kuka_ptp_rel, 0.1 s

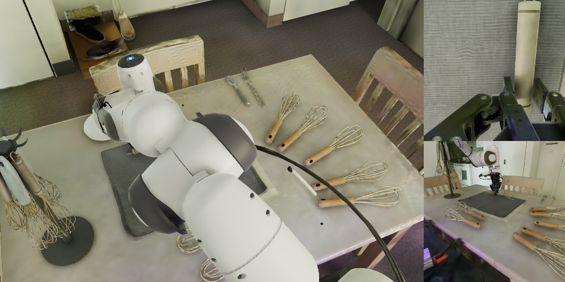R joints 26 61 -27 -72 23 127 87, 740 83 25, 0 -8 -100, 100 -1 0, 27. Camera -28 204 958, 59 -24 -77, -37 -93 0

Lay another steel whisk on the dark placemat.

PTP_REL {A1 0.04, A2 -0.04, A3 -0.01, A4 -0.09, A5 0.01, A6 0.04, A7 -0.01}
GRIP(27.9)
